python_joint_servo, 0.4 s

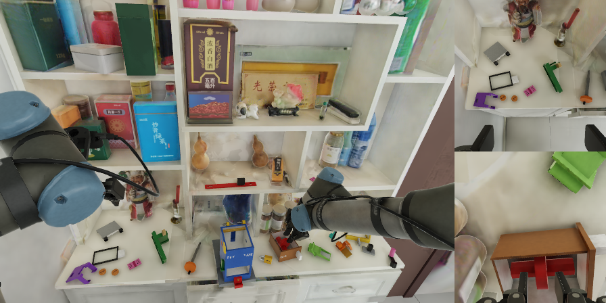R joints -75 -108 -115 -42 108 101, 539 -211 67, 0 31 -95, -100 -9 -3, 30. L joints -47 -54 -110 -86 73 41, 370 363 413, 46 -1 -89, -1 -100 1, 87. Camera -95 108 817, 86 -9 -50, -8 -100 3
right.servo_j([-1.308, -1.879, -1.999, -0.725, 1.890, 1.759])
right.gripper.move(0.030)
left.servo_j([-0.814, -0.946, -1.919, -1.507, 1.276, 0.709])
left.gripper.move(0.087)

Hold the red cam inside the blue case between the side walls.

right.servo_j([-1.303, -1.894, -2.009, -0.701, 1.889, 1.764])
